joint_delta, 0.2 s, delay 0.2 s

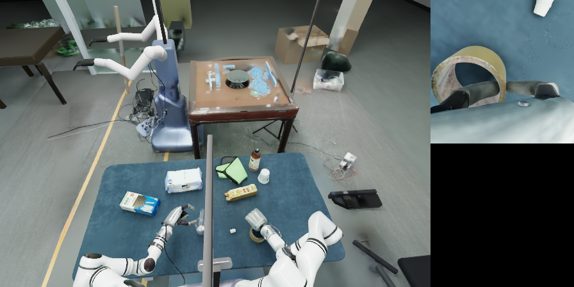R joints 39 -79 -6 -109 -52 66 -56, 333 -243 58, 0 0 -100, 87 50 0, 6, tips -1 105 111, -12 118 139, -19 82 91, -37 86 78, -52 84 64. L joints -29 -89 -14 -104 62 57 2, 370 77 167, 4 -91 -42, 98 12 -18, 53, tips -33 86 128, -32 129 157, -7 82 92, 3 93 75, 22 92 73. Camera -80 -18 1246, 66 -4 -75, -9 -100 -2

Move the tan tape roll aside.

R493475497535491495511494t500500501i500500500 L500500500500500500500497t500500500i500500500
